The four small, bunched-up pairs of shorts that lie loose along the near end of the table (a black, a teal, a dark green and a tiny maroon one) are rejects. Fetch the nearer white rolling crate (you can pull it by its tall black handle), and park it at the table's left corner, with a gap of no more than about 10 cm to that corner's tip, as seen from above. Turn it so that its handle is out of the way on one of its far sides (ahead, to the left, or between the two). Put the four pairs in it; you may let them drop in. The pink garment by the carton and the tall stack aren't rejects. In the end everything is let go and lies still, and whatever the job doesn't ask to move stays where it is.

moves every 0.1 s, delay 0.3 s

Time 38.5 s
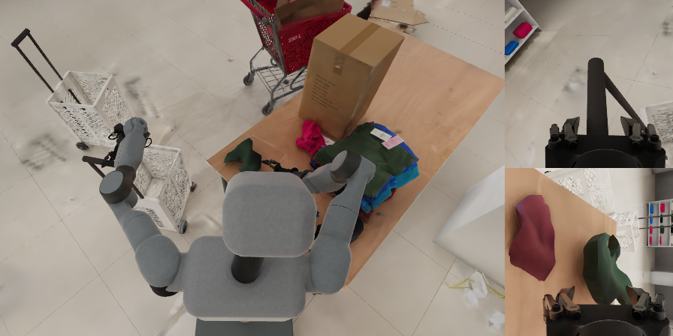C558 R523805443432546556465411530079e590685367 L331781429428567483517542589064e393712354

L491505491500497500465
L494505493500498499470
L495505493500499499470
L496505494500499499470
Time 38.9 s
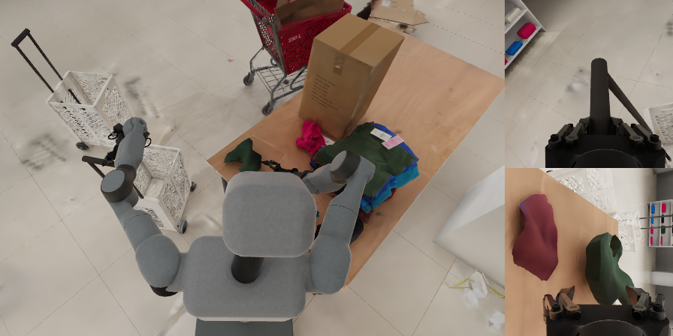C558 R523805443432547556464412530079e590686367 L330780428428566481516543589030e394711355

L497505495
L498505496
L499505497
L499505497
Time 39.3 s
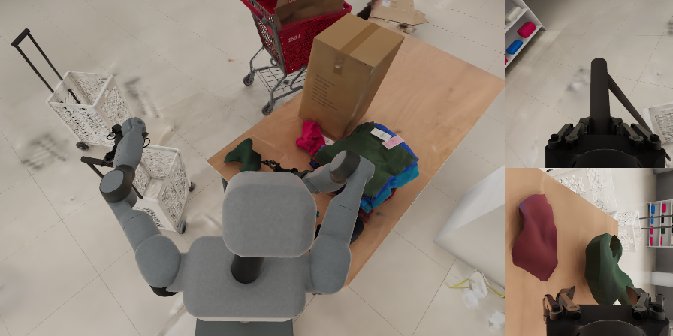C558 R523805443432547556464412530079e590686367 L329780427428567481516542589030e393711354

L499505497
L499505497
L499505497
L499505497
L500505497
L499505497
L499505497
L500505497
L499505497
R496502503 L496502496500502500490
R492504506 L493500496500504500490
R488507509 L487500492500507500490
R486509510 L483500490500509500490
R486509510 L478500487499511500490e468487469
R486508509 L475500486499513500490e468483465
